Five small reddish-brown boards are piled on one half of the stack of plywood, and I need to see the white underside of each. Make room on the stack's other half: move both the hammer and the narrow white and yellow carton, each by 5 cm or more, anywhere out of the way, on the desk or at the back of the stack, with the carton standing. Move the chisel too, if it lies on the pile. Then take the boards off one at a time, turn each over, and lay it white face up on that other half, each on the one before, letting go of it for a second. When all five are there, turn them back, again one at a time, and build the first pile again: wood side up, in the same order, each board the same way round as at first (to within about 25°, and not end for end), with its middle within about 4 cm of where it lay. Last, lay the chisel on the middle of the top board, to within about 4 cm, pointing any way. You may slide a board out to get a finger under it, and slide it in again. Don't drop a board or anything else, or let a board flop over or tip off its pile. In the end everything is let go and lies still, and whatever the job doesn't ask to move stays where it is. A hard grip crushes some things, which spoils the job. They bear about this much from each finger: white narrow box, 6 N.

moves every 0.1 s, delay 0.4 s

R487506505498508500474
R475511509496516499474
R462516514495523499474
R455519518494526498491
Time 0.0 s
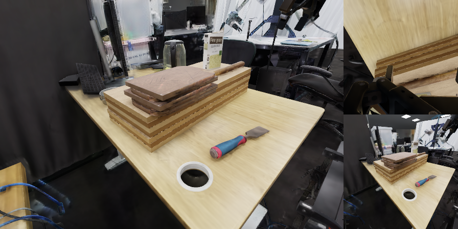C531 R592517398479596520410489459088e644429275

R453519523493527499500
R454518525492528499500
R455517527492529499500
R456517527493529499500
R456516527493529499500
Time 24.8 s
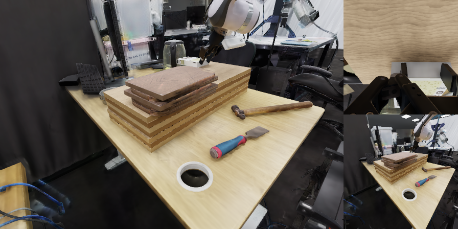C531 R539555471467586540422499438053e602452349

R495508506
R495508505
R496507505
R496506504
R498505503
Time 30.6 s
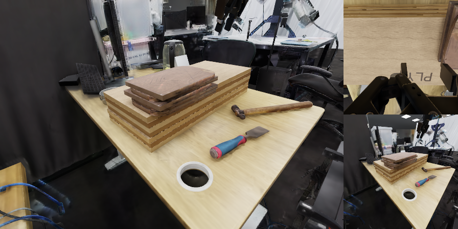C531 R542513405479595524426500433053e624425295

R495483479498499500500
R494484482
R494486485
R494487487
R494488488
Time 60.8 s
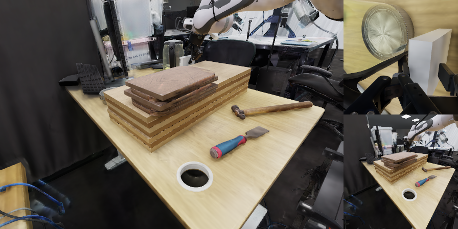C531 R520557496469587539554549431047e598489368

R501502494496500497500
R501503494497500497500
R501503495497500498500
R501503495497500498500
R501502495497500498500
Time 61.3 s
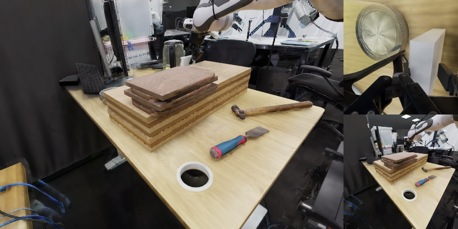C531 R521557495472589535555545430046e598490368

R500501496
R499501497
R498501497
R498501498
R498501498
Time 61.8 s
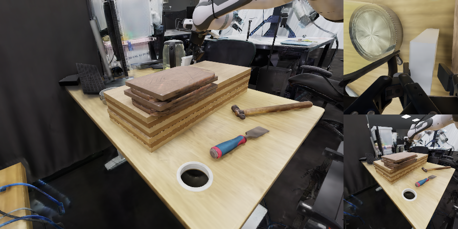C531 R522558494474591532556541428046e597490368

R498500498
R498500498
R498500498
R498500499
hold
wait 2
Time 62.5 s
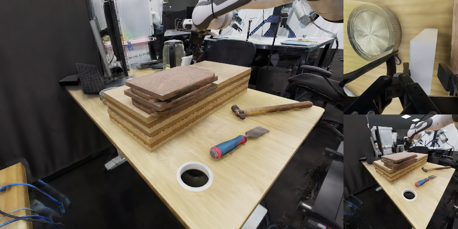C531 R522558493475591532557540428046e597490368

hold
hold
hold
R500500498499500499500
R501500498498500498500
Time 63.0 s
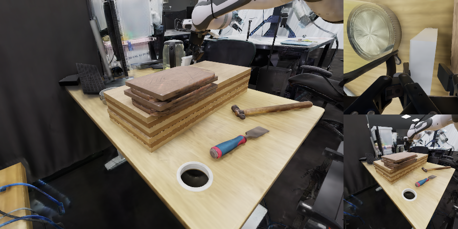C531 R522558493475592532557540428046e596491368

R501500498
hold
hold
hold
R501501501500500500491
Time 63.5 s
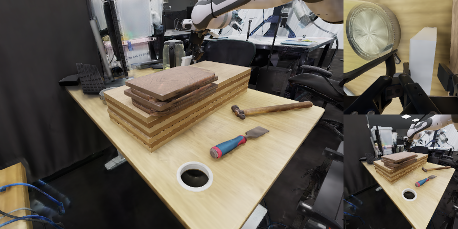C531 R522558493476592531557539427046e596491368

R501501501500500500491
R501501500500500500492
hold
hold
hold
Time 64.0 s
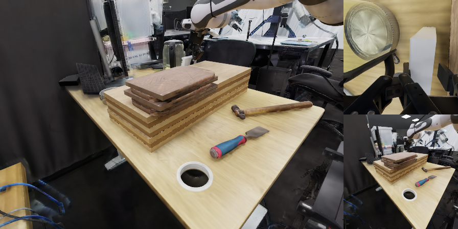C531 R522558492476592530557538427041e595492368

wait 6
R500498500
R500498500501500501500
R500498499502500502500
R501498498502500502500
R503500496502500502500
R504499494
R504499494501500502500
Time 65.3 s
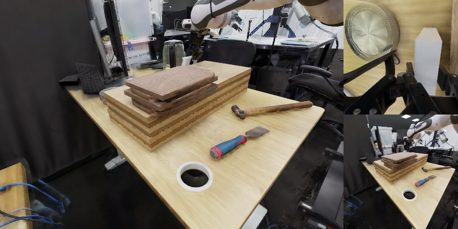C531 R522558493476592531557539427037e596492368

R503498494501500502500
R503498494502501503500
R502497494502501503500
R502497493502501503500
R502497493501501503500
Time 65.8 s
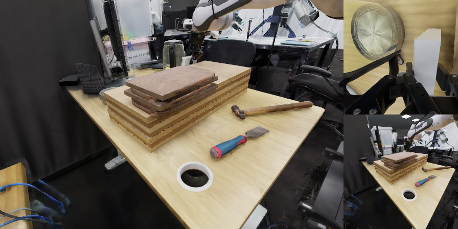C531 R522558494473590534556543430037e598488368

R502496493501501503500
R502496494502502503500
R501496494502502504500
R501495494502502504500
R501495494502502504500
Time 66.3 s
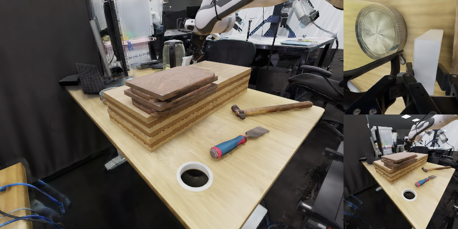C531 R522558494471588538556548432037e600484368

R501494494502502504500
R501494494502502504500
R501494494502502504500
R500494494503502504500
R500493494503502504500
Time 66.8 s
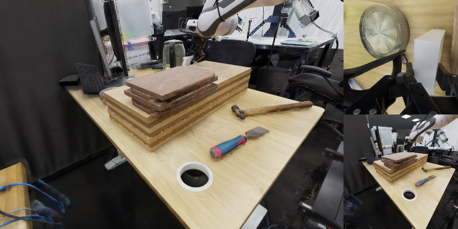C531 R522557493468585541554552434037e603481367

R500493493503502504500
R500492493502501503500
R501491494502501503500
R501491494502501503500
R501491494502501503500
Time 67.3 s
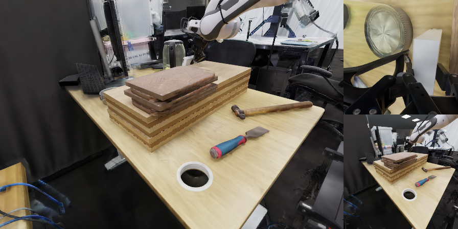C531 R523557493464582545552557436037e605478367

R500492494
R499493495
R499493495
R499493495
R499494496
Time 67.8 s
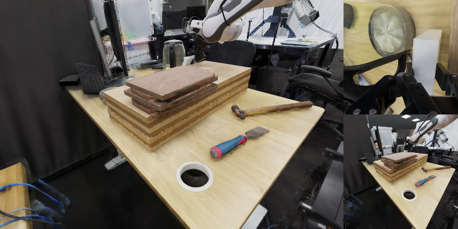C531 R523557493462579548550561438037e606476367

R501495498
R501498499
hold
hold
R500501502
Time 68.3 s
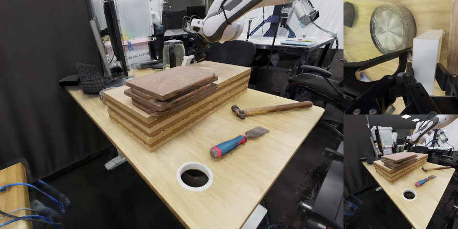C531 R523555491461579548549562438037e607475366

R499501502
R499500502
R499500502
R499500502
R499500502
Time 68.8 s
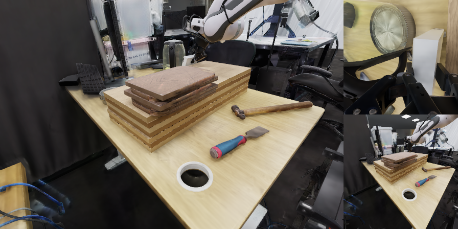C531 R523555491462579548549561438037e608474366

R499500502
R499500502
R499500502
R499500502
R499500502
hold
R499502501
R499503500
R499503500
R499503501
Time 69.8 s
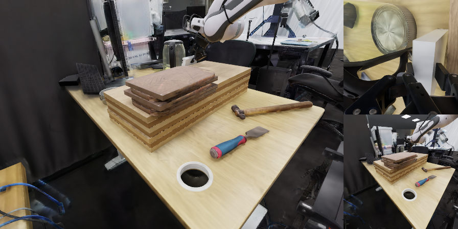C531 R523554491461579548548562438037e608474366

R498503502501500501500
R498502502502500502500
R497501503503500502500
R497501503504500503500
R498501503504500503500
R498502502503501503500
R499503501503501502500
R500502501502500502500
R501503500502500501500
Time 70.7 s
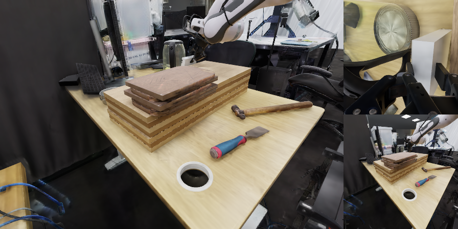C531 R522554492460577550547564440037e608475366

R501504500
R502504499
R502505499
R502506499
R502507499
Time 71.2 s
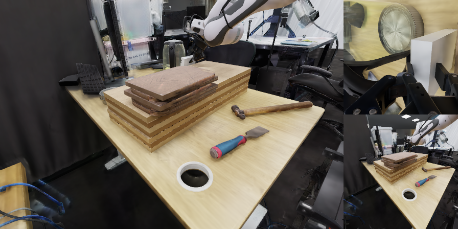C531 R521554493458574552545567441037e607476367

R502507499
R502508499498500497500
R502509499496500496500
R502510499493500494500
R501510499492500493500
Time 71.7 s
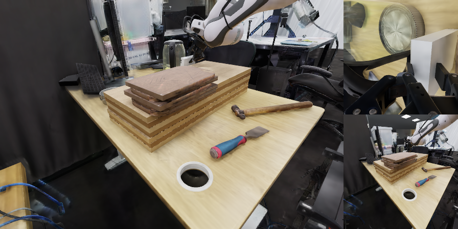C531 R521555493458574553545568442037e607476367

R501511499492500493500
R500512500492500494500
R499512501493500495500
R498512501494500496500
R498512501495500497500
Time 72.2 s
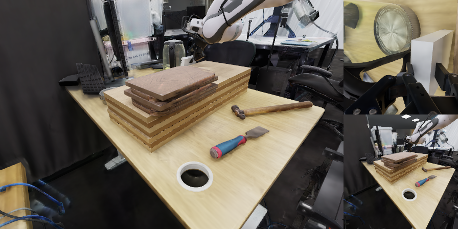C531 R522555493461578549548563439037e607476367

R498512500496500497500
R498513499496500498500
R499513499496500498500
R499513498497499498500
R499513498497499498500
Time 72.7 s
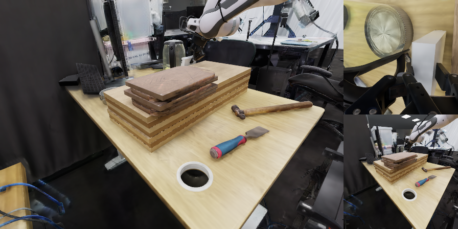C531 R522556493466583543551555434037e604479367

R499512498497499499500
R499512497
R499511497
R499511497
R499510497
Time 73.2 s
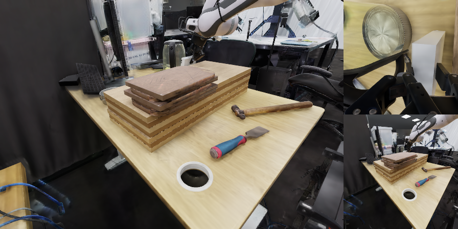C531 R522556494467585542552553433037e603481367

R499509497
R499509497
R500508497
R499507497
R500506497
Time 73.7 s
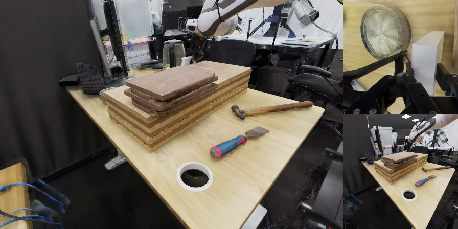C531 R522557494468585541552552432037e603482368

R499506497
R499505497
R499505497
R499505497
R499504498
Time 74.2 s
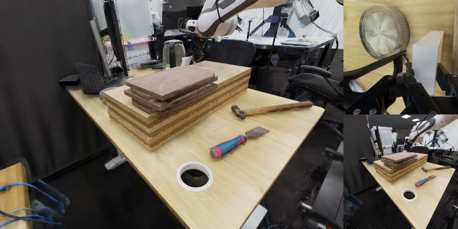C531 R522558494468586541552552432037e602482368

R499504498
R499504498
R499503498
R499503498
R499503498
R499503498
R499503498
R499503498
R499503498
R499502498
R499502498
R499502498
R499502498500500500507
R499502498500500500507
R499502498500500500507
R500503496
R501503496
R501503496
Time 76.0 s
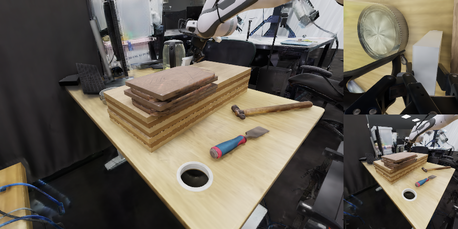C531 R522559494468586540552552432040e602482368

R501503496
R501503496
R501503496
R501503496
R501501495498500499500
R501500494497499498500
R502498492496499497500
R502497491495499497500
R502495490494499497500
R503493489494499496500
R503492488493499496500
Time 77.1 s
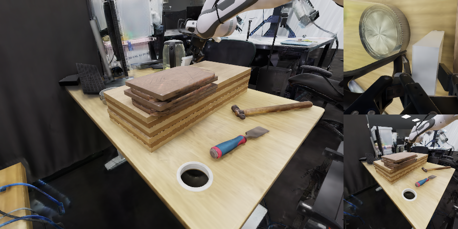C531 R521559494468586541553552433044e602483368

R504491486493499496500
R505490486493500495500
R506491486492500495500
R507491486492500494500
R500500500500500500500
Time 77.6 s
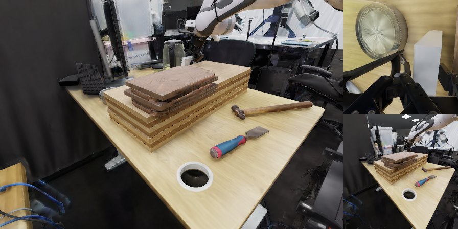C531 R521559494470588538555548432044e600485368

R500500500
R497499504
R498498504
R498497504e498505500
R499496503
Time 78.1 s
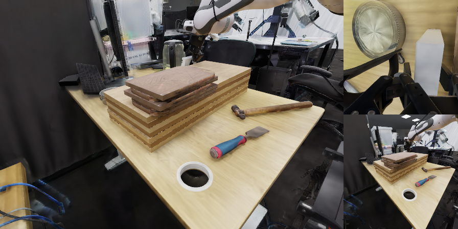C531 R521559493471589536556546431044e599487368

R500494503
R501493503
R501492503
R501492503
R502491502
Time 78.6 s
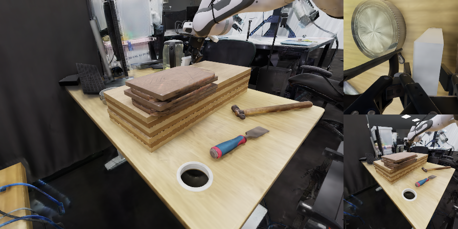C531 R520561493471589536556546431044e598488368

R502489502
R501488501
R501487501
R501486500
R502485499500500500500
R502484498
R502483497
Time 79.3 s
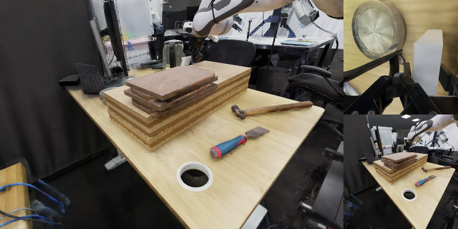C531 R520561494471589536556546431044e598489368

R502483496499500500500
R503483495
R503483495498500499500
R503484495
R503484495
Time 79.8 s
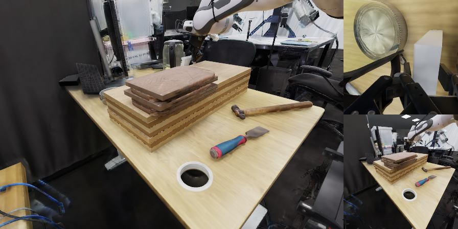C531 R520559494471589536556546431044e598488368

R502484495
R502485495499500500500
R503485494
R503486494498500499500
R503486494
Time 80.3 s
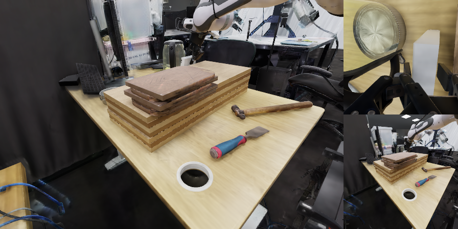C531 R521557494472590535556544430044e598487368

R503487494
R503488494498500499500
R503489494
R503489494498500499500
R502489495498500499500
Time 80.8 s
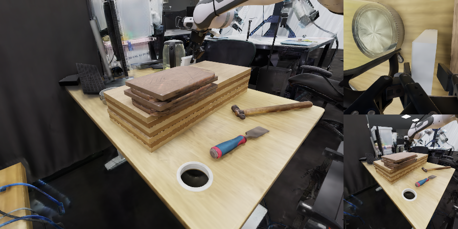C531 R522556493473590534556543429044e598486368

R502489495
R501489495498500499500
R501490495499499498500
R500490495499499498500
R500491497499500498500
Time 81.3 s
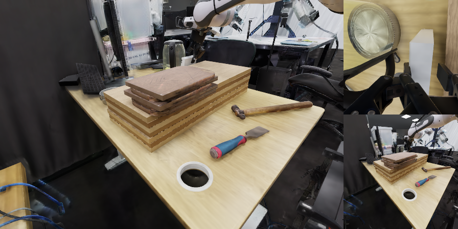C531 R523556492475592531557540428044e598486367

R500492497
R501492498499500499500
R501493499
R502493499499500499500
R501493499
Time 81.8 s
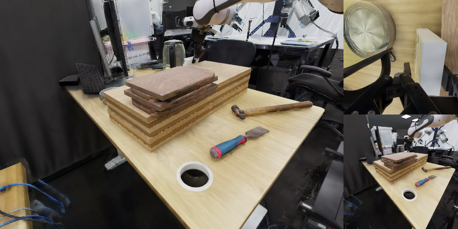C531 R524556490477593528558536427044e598486367

R501493499499500499500
R500494499
R500494499499500499500
R499494501
R498494502
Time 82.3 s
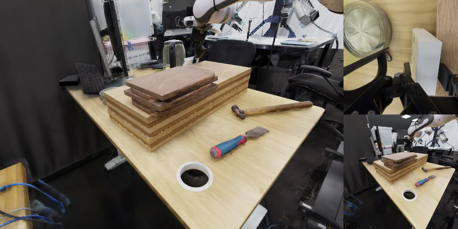C531 R525556489479594526559534427044e598486367

R498494503
R498495503
R499496502
R499497502
R499498501
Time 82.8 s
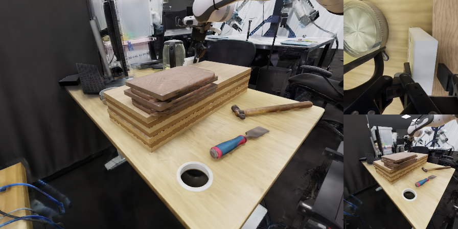C531 R525555488480595524560531426044e597486367

hold
hold
hold
hold
hold
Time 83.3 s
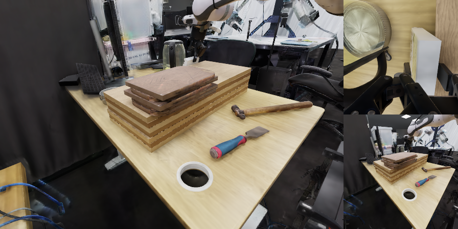C531 R525554489479595525560532427044e597487367

hold
R500501500
R500502499
R500502499
R500503499
R500503499
R500504499
R500504499
R499504499500501500500
R499504499
R499504499
